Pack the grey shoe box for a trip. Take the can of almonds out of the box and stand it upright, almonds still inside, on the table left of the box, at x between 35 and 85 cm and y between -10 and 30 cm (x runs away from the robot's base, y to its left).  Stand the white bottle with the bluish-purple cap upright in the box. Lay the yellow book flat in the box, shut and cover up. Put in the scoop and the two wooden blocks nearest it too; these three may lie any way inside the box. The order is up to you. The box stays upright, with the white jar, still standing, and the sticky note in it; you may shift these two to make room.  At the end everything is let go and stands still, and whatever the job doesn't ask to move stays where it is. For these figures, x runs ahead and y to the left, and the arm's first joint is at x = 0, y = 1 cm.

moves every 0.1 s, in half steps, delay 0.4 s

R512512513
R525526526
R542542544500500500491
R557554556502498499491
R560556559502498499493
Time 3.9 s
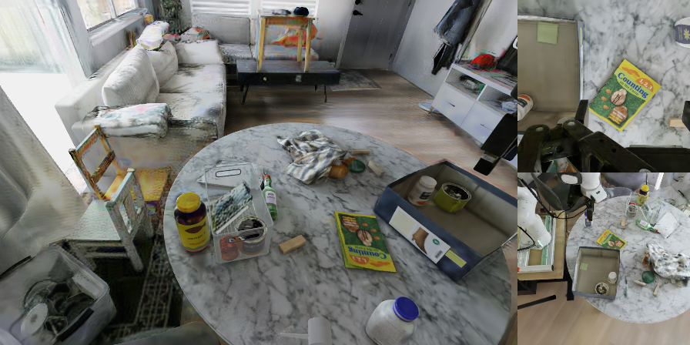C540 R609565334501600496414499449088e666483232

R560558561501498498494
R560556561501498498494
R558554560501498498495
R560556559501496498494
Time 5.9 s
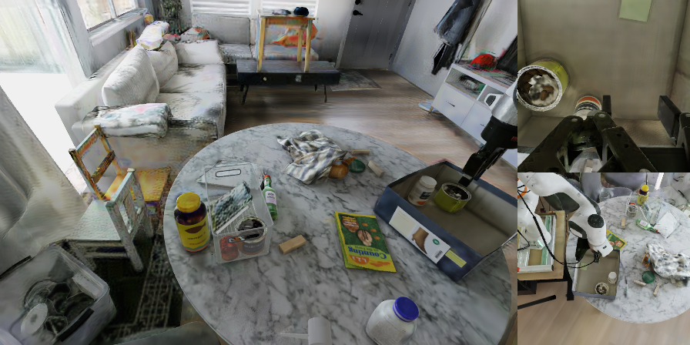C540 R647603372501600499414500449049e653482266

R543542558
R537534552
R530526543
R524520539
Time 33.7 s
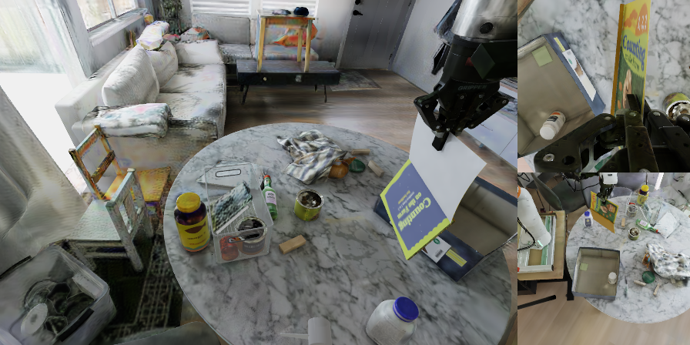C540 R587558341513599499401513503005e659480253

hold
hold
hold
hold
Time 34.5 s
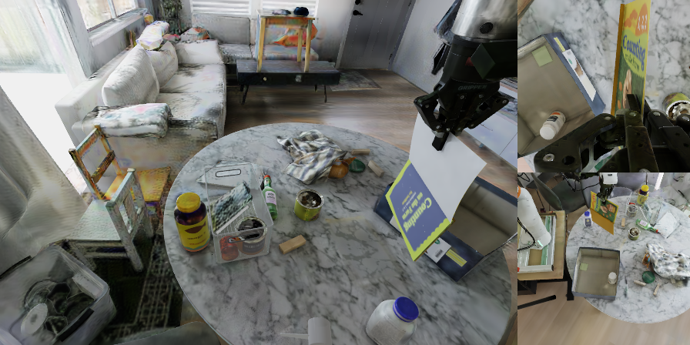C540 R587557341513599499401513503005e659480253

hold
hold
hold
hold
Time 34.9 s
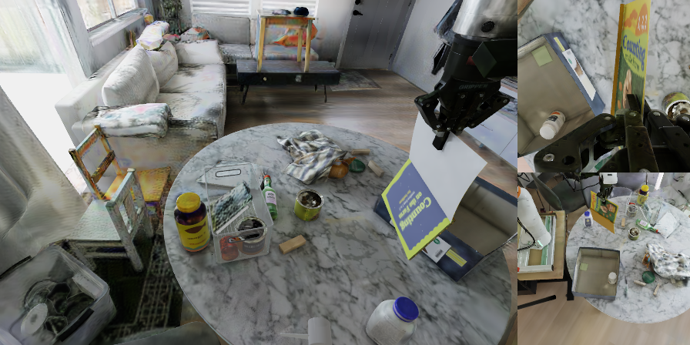C540 R587557341513599499401513503005e660480253

hold
hold
hold
hold
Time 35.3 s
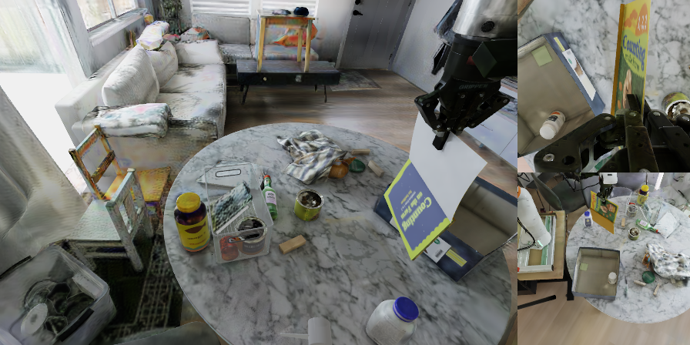C540 R587557341513599499401513503005e660480253

hold
hold
hold
hold
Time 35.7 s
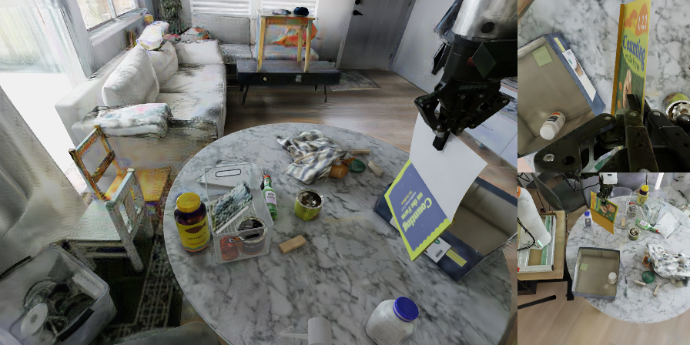C540 R587557341513599499401513503005e660480253

hold
hold
hold
hold
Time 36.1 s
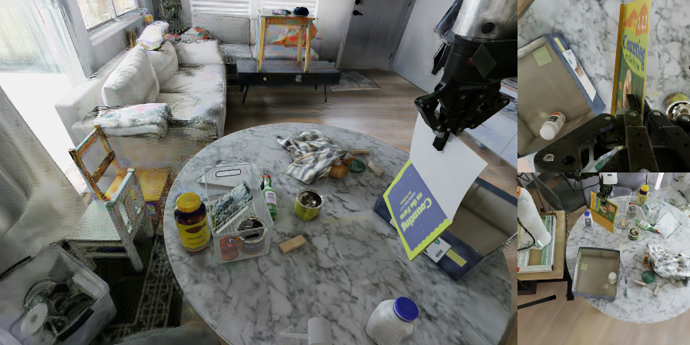C540 R587557340513599499401513503005e660481253

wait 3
R518500511500508500496
R537500524500516500496
R558500541501528502496
R574500551502536501496
R576498552502538501496
R575498555502540501496
R574498557504542501496
R569496556504540501496
R569496561505540503496
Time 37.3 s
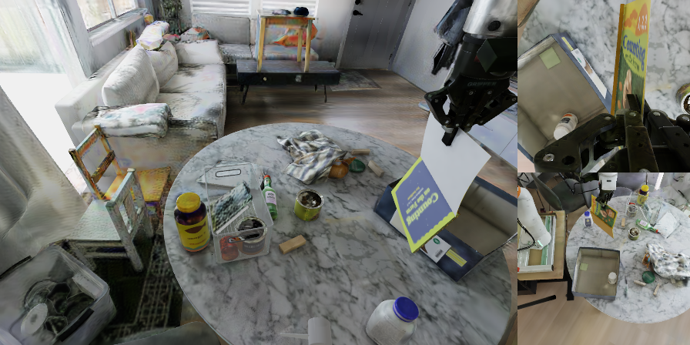C540 R595558346512599497402512514005e661481253

R570494565504542501496
R565494564504540501496
R566496568504542501496
R565498570504542501496
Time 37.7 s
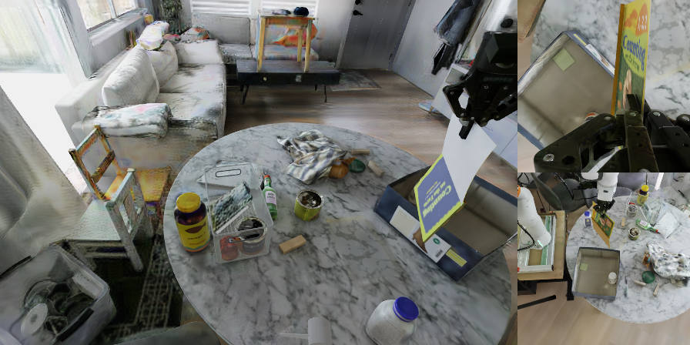C540 R608558353510599495406511532005e662481253

R563500571502542499496
R564500575502542499496
R565498576502542499496
R565498576502542499496
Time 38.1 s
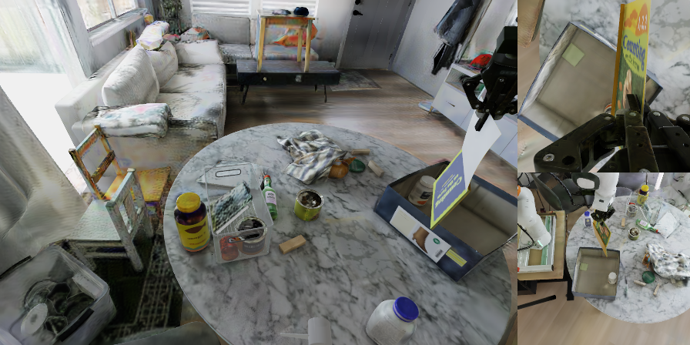C540 R620557360507600495413509549005e663481253

R567500576502542499496
R569504577502542499496
R567506576503540497496
R556526569503536497496
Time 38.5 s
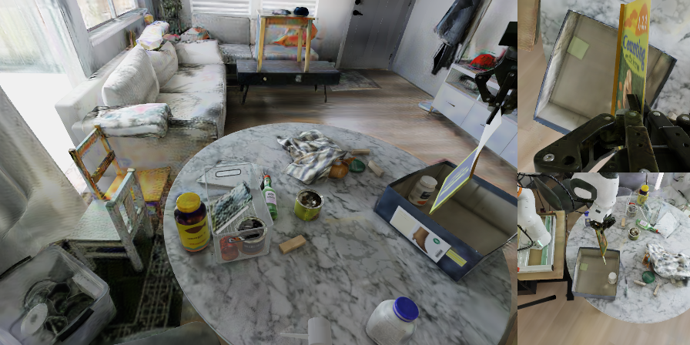C540 R631557367505600494423507564005e661481256

R548546561501532496496
R528572544501522496496
R516590533501516496496
R506596521501510496496
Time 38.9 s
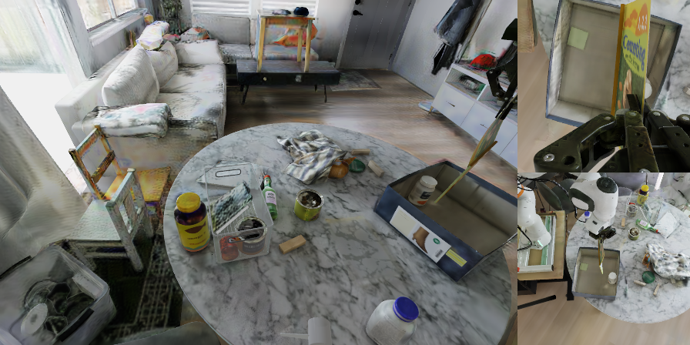C540 R642558375502600495436505577005e659481260

R503600511499508498496
R502600508499506498496
R504596507502506499496
R512592498
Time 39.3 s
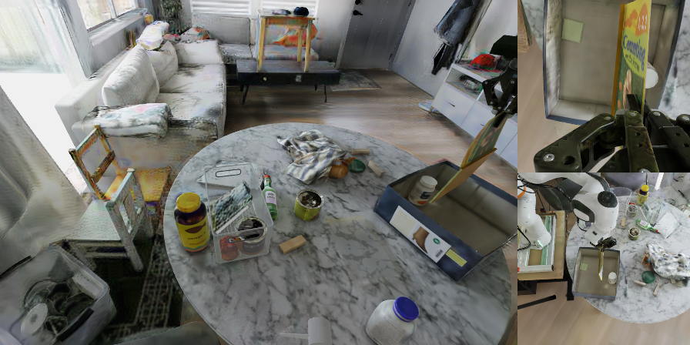C540 R647567380502600495443506582005e655482264

R517590488
R529576466
R537564449
R542550439
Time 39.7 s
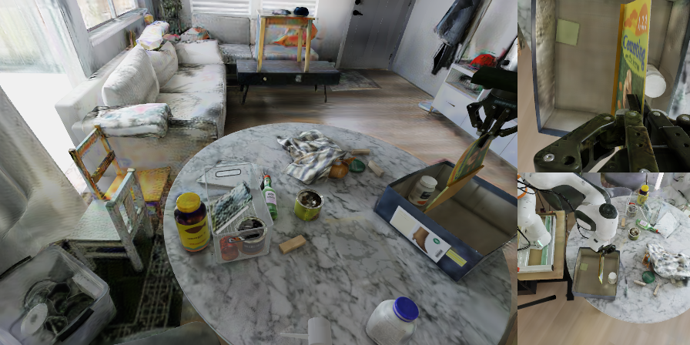C540 R647581380503600494444506583005e653482267

R544544432
R544540426
R543544427
R539560430
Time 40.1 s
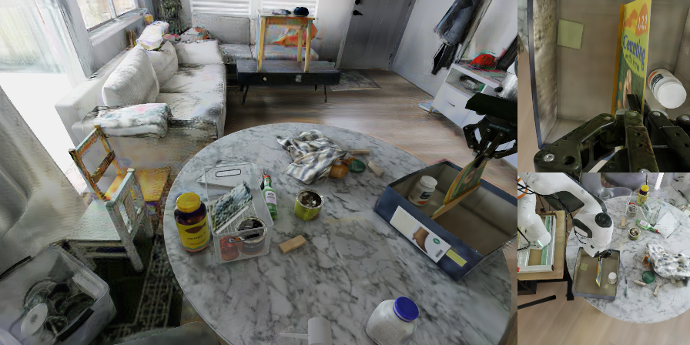C540 R650594375503600493446507584005e654482267

R535568435
R529576445
R526576455
R520554471
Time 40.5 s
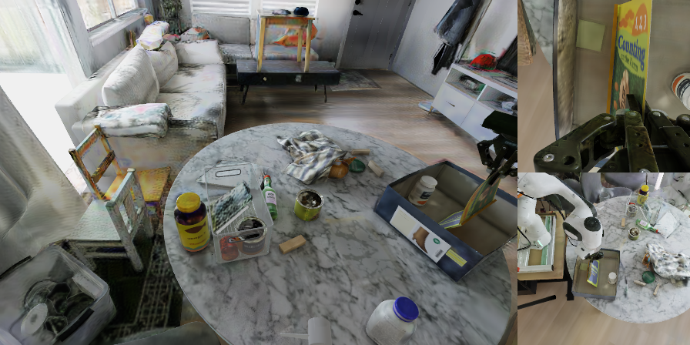C540 R656599365502600493445507584005e659481261

R519550480
R519546488
R520548492
R521544494
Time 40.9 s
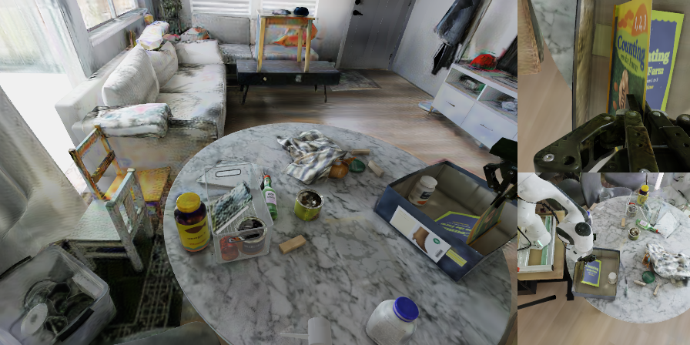C540 R660610357501600494446506584005e661481259

R518538499
R517534501
R516530504
R514528504
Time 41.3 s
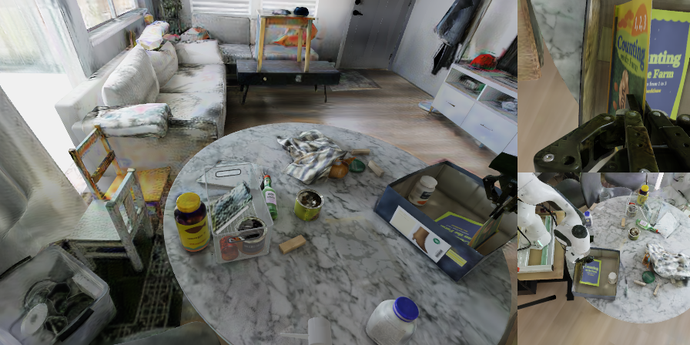C540 R660617353501600495446505584005e660481260

R514526504
R514526504
R514524504
R512518505
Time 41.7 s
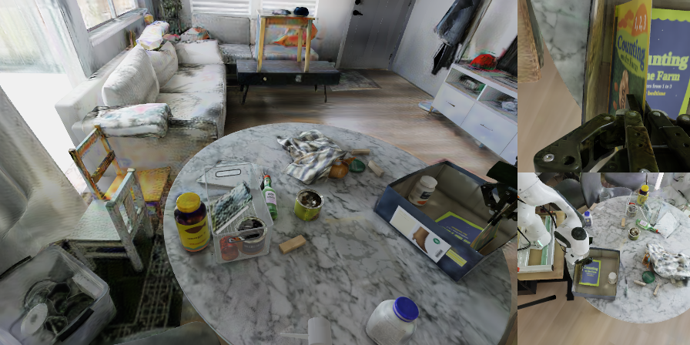C540 R661621352502600495445505584005e659482263

R512512505
R510508505
R510506505
R510506505
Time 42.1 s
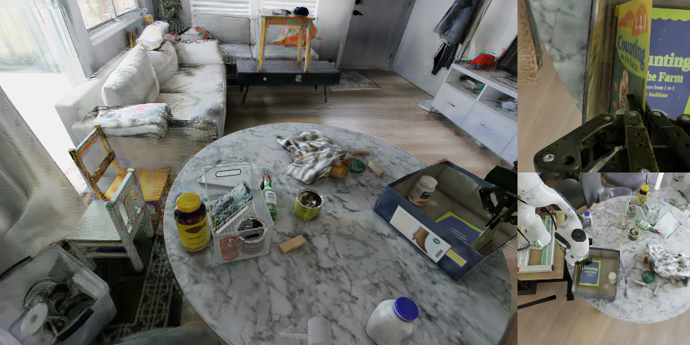C540 R662624352502600495445505584005e657482265

R510506505
R508506506
R506504505
R506502505
R503500503
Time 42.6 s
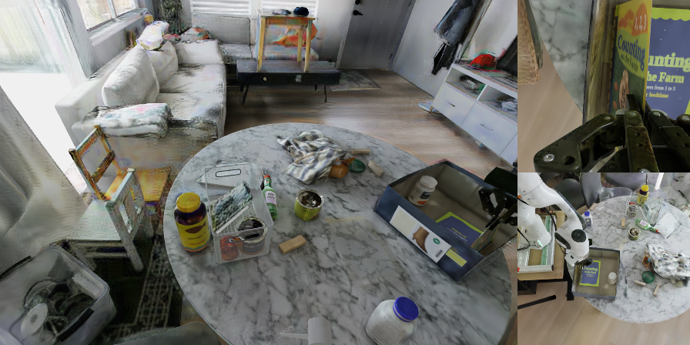C540 R662625352502600495445505584005e657482266

R503498503
R503498503
R503498503
hold
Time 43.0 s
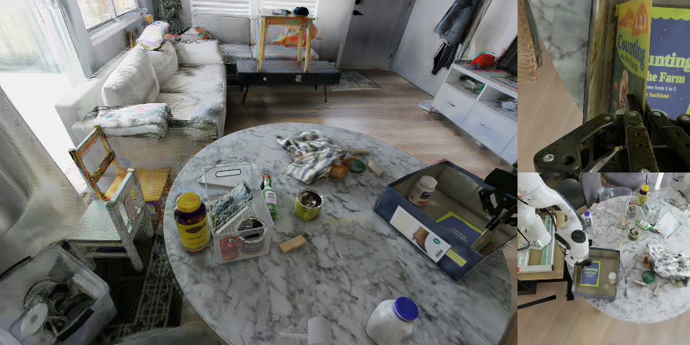C540 R663625352502600495446505584005e656482266

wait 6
R499500498498500501516
R499500498498500501516
R498500499498500501515
R497500497498500501505
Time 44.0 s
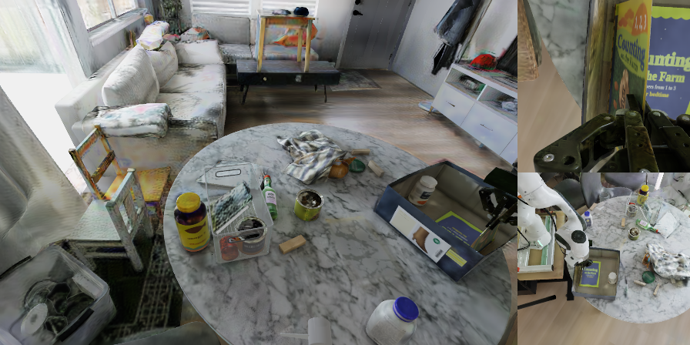C540 R663625353503600495446505584005e656482267

R497502497
R497502497
R497500497
hold
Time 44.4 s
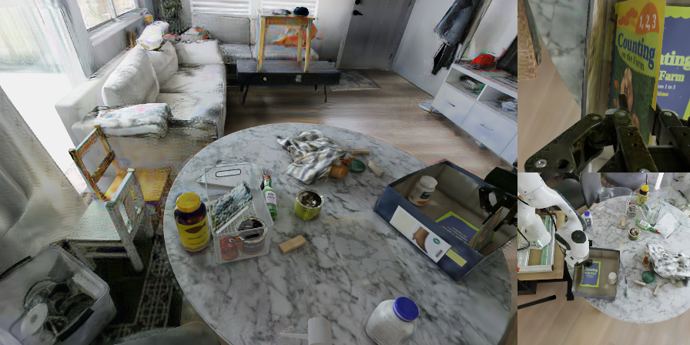C540 R663625353503600496446505584021e656482267

hold
hold
hold
R494496508500500500516
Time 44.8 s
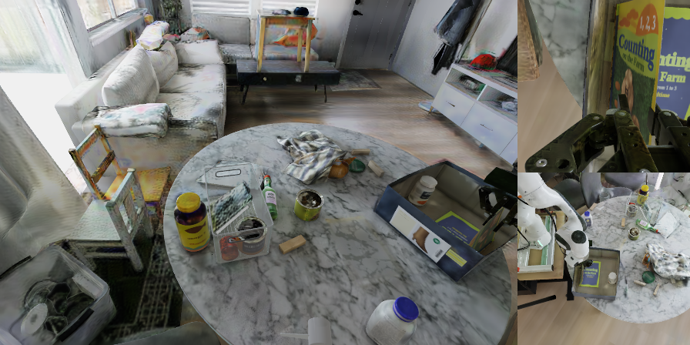C540 R663625353503600495446506584020e656482267

R491492517500500500516
R481506539500500500524
R471520557499500498515
R465540571499500496512
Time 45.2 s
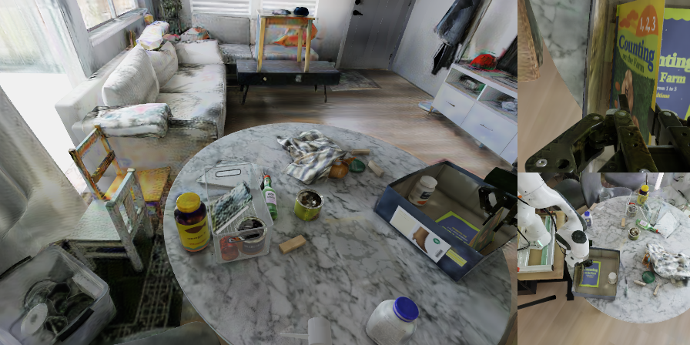C540 R663625353503600495446506584021e656482267

R465552577498498494507
R462542581500498494500
R460526581500498494500
R443492555
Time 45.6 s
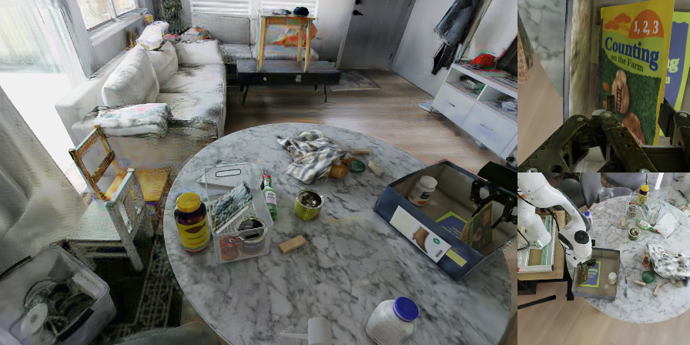C540 R659625357500600495446504584045e653483270

R427462528501502496500
R411440504
R407428489504506499500
R413426480504506499500
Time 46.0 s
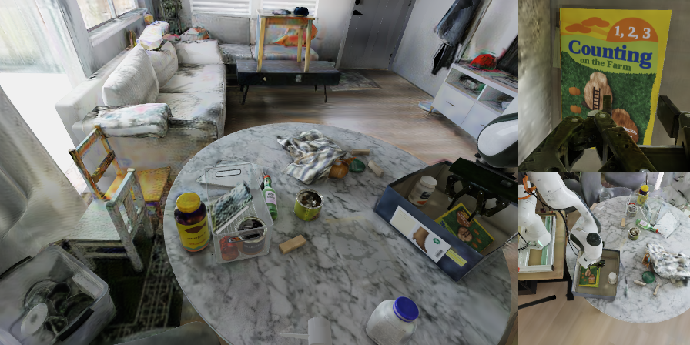C540 R651629369502600494445506583048e643487280

R420428476504506501500
R425434474502506499500
R428440476
R424452477
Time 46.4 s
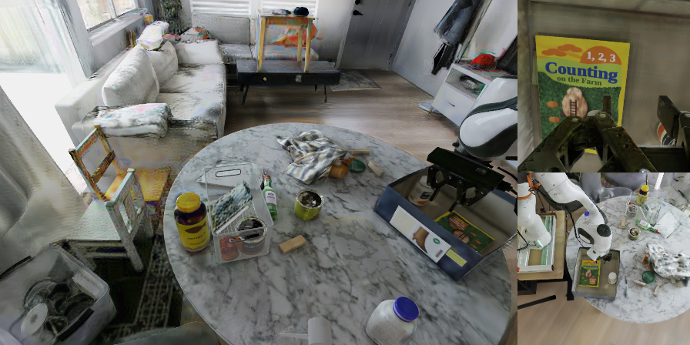C540 R638623370502600494445506584048e642487279

R420460478504504499500
R421466480505504496500
R421480480505506496500
R419488481503506497500
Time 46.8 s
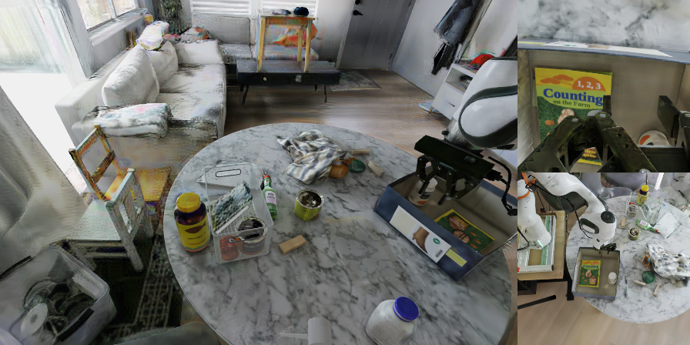C540 R624615368501600495446505584048e644484273

R421496482503506497500
R420506484503506497500
R419516487503506497500
R417522489503506497500
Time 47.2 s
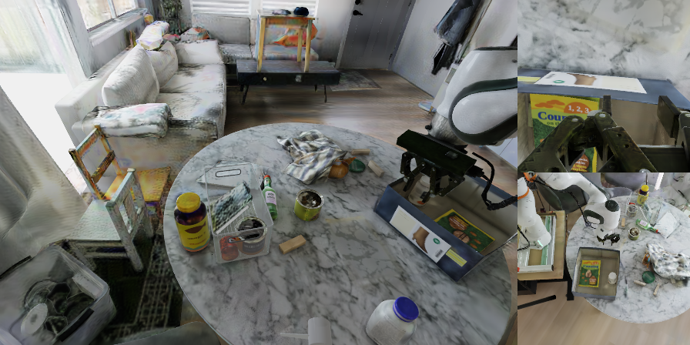C540 R610611365500600496447504584048e643484271

R414530493503508497500
R411534498504508499500
R412538499504508499500
R411540502506508500500
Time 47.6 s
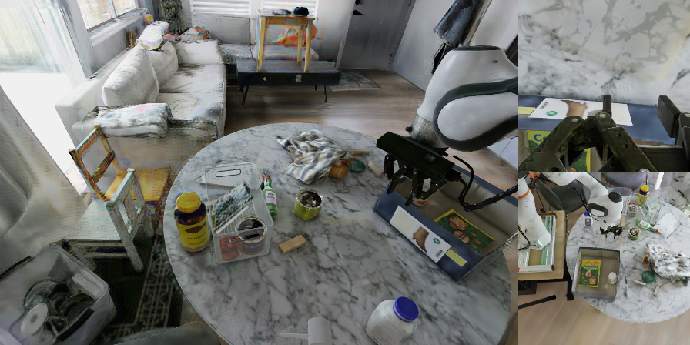C540 R597611361501600496447504585048e640484270

R411540502506508500500
R411540502506508500500
R411540502506506500500
R409540502506506500500
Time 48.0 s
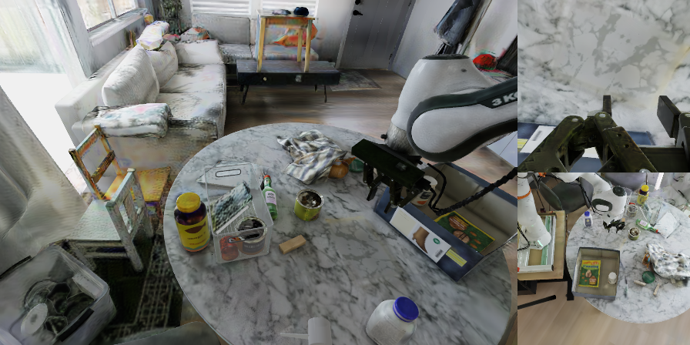C540 R584615358501600495448504585048e634486272

R409538504506508500500
R409540502506508500500
R407540503506508500500
R409540502506508500500
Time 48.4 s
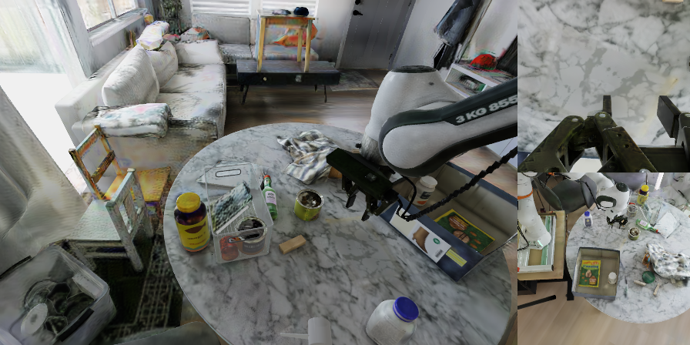C540 R571619355501600496448504586048e627489275

R409540504506508500500
R418538506506506500500
R428534509506506500500
R440530510506506500500
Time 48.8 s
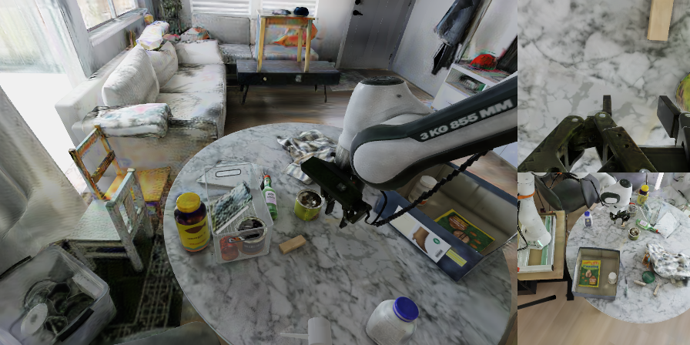C540 R557624353501600497449503586048e619493277

R451524511504508501500
R459520510504508501500
R467516510504506501500
R474514510504506501500
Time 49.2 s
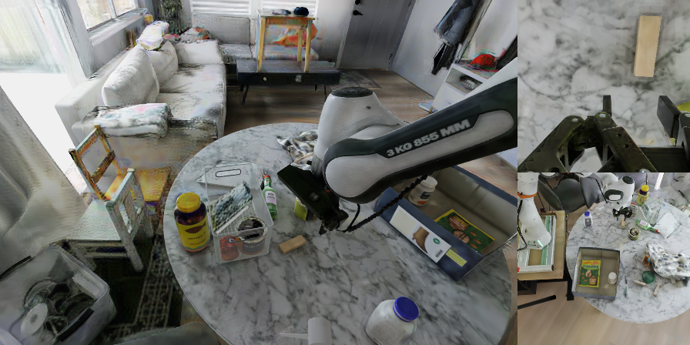C540 R546628351501600497450503586048e612498278

R477514507504506501500
R479514506504506501500
R479514506504506499500
R479514506504506499500
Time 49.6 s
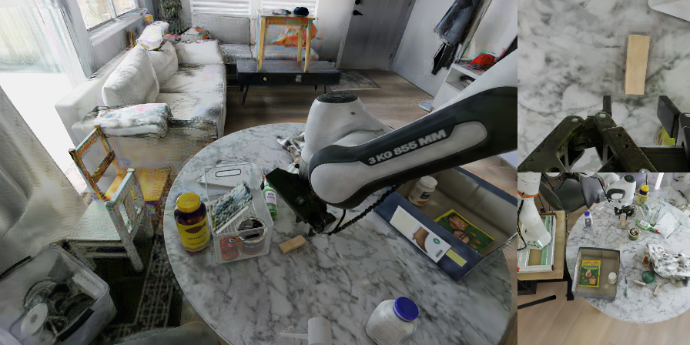C540 R539630351500600498450502587048e609501279

R483512507504506499500
R490510507
R496508507
R498506507
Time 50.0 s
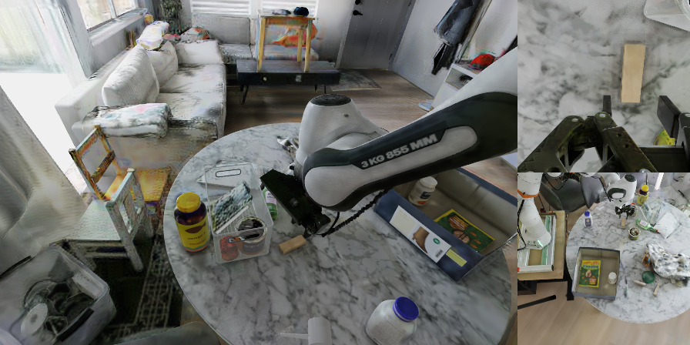C540 R537631351500600498451502587048e607502280

R500506506
R500504506
R500504506
R502502506
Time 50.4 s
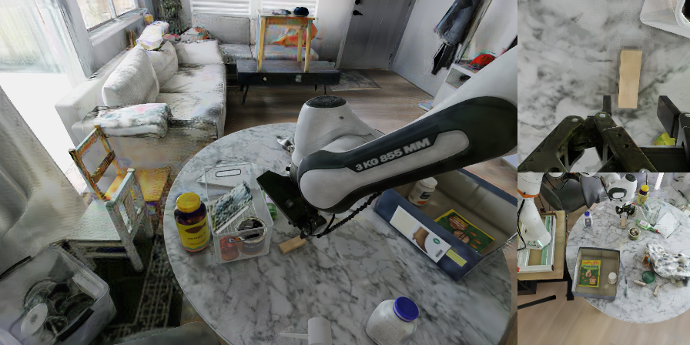C540 R535632351500600499451501587048e606503280

R502500506
R501500504
R501500504
hold
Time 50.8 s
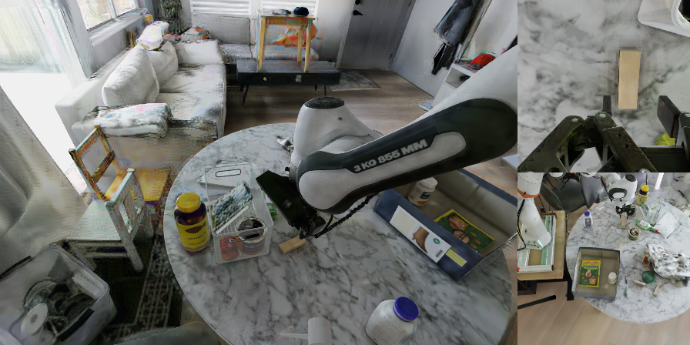C540 R535632351500600499453501588048e606503280

hold
hold
hold
hold
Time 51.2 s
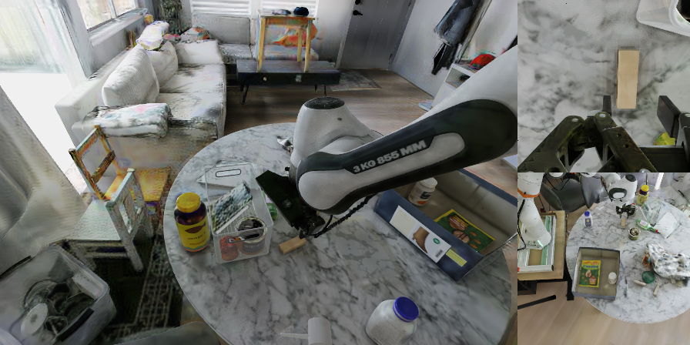C540 R535632352501600499453501588048e605503280

hold
R507520502
R512540505500498500500
R514564506
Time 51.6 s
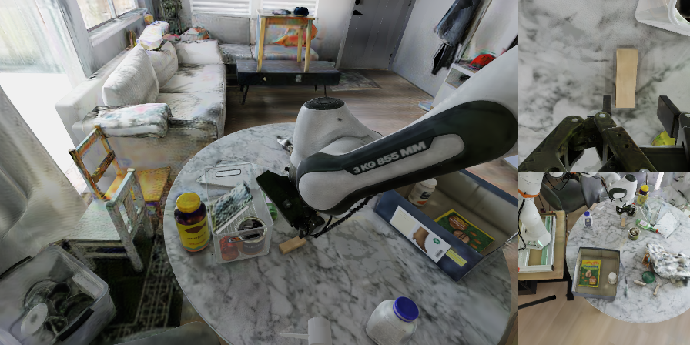C540 R535632352501600500453500588048e605504280

R514580504
R509576502
R504566499
R497546497495498506500
R493530496494498506500
R491514497494498506500
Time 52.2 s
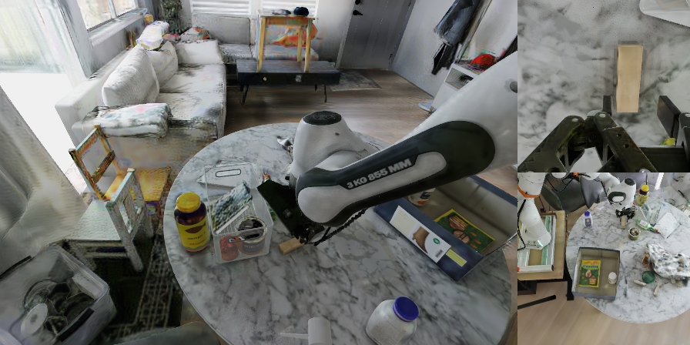C540 R537641353502600502453500588048e603507281

R491504498494498506500
R489498499495498506500
R491498497495498506500
R491500497495498506500
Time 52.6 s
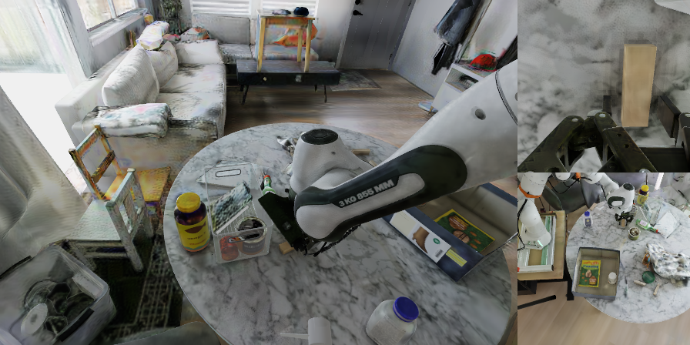C540 R538649353503600502453500588048e600510283

R493500496495498506500
R493500496495498506460
R496498499497498503460
R498498499499498502460
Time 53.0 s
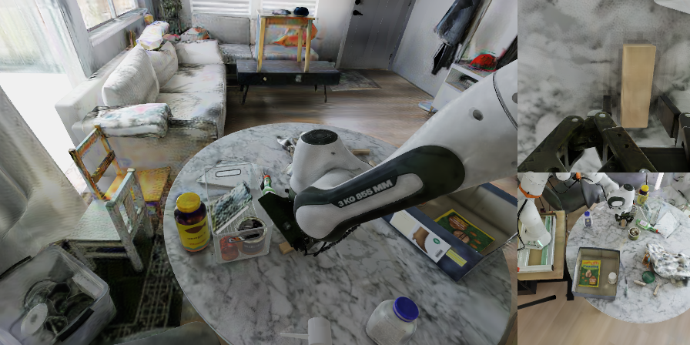C540 R538649353503600502453500588048e600511284

R499498498498500501465
R499500498500500500474
R501500498500500500476
R501500498500500500476
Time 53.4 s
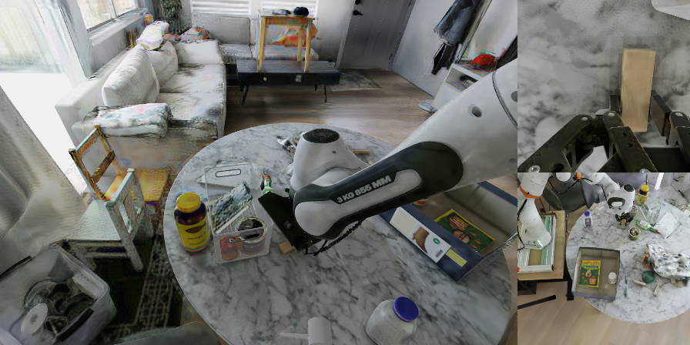C540 R537649353500600500452500588031e600511284

R501500498500500500476
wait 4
R504482499
R506464500
R511438501
R516416499
R524410497
R530414495
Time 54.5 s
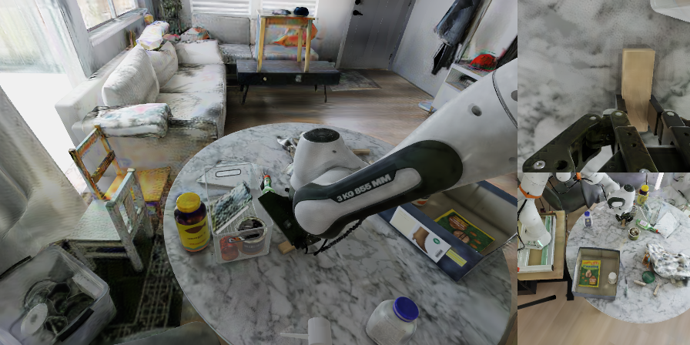C540 R537649353500600500452500588025e601510284

R531440493
R529464491500498494490
R526482490500498492490
R522492491500498492490
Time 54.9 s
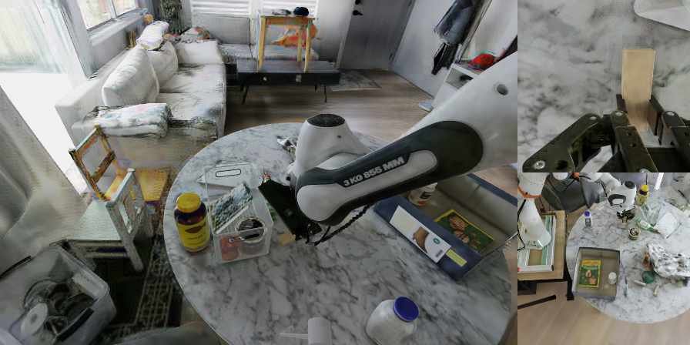C540 R536640354498600500453499588025e603507283

R521492494500498494490
R520492496500498494490
R515490495
R510490497
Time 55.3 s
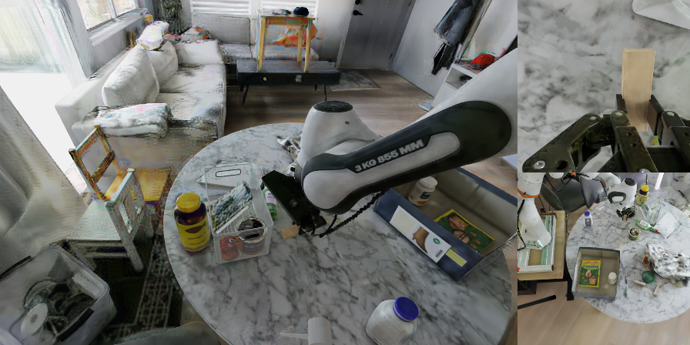C540 R537635354497600499453499588025e606504281

R505492496
R501496498
hold
hold
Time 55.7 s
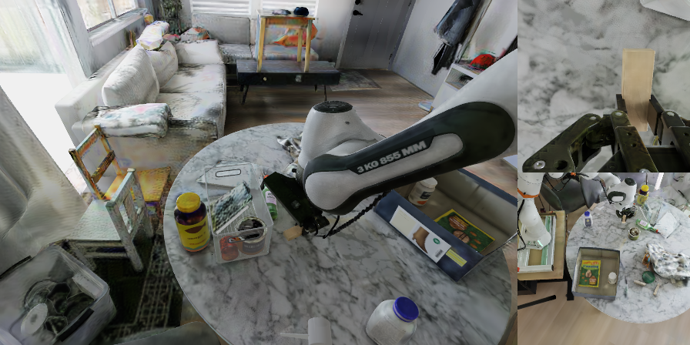C540 R539634354500600499451500587025e607503281

hold
hold
hold
hold
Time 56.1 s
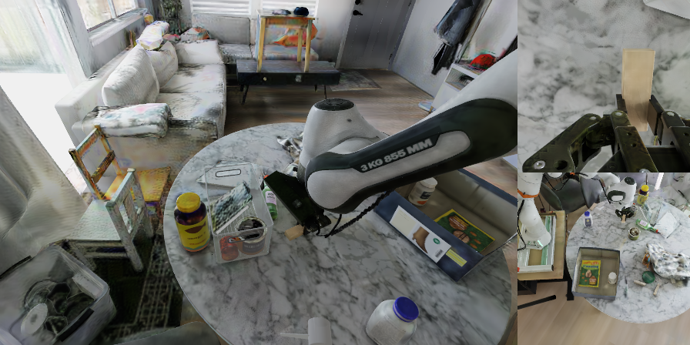C540 R540633353500600499451501587025e607502280

hold
hold
hold
hold
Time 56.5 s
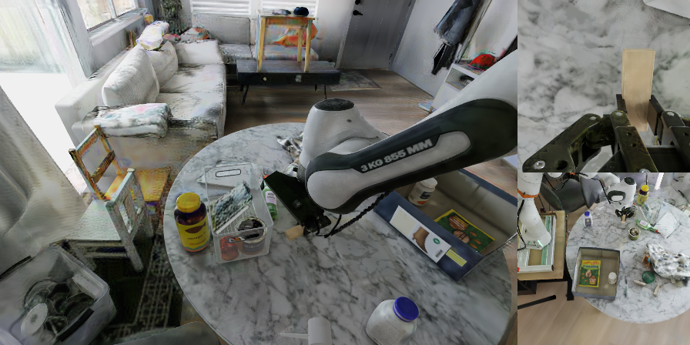C540 R540633353500600499452501588025e607502280

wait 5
R518488505500490500490
R540474507500482500490
R574450509500466500490
R603430509499454502490
R619416506499448502490
R625410498497448503490
R616416490496450501490
R606426485496452501490
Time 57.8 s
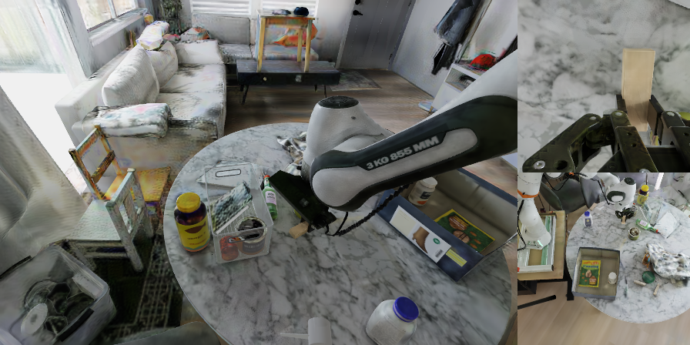C540 R544631355501600501444500583025e610500280

R600440484496454501490
R596450486497454503490
R599458489499454502490
R600460493499454502490
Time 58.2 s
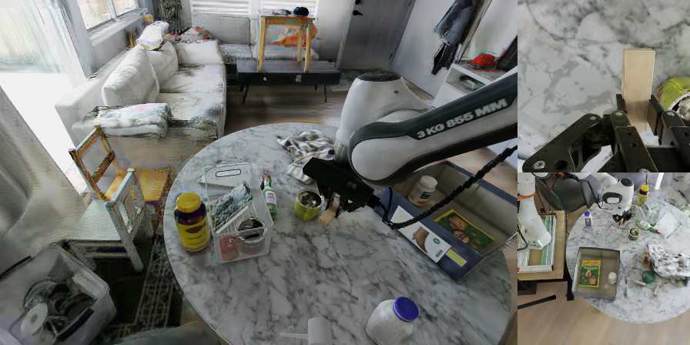C540 R560620359501600501426500567025e621493278

R602466492499452502490
R602468492499452502490
R602476492498452501490
R602480492499450502490
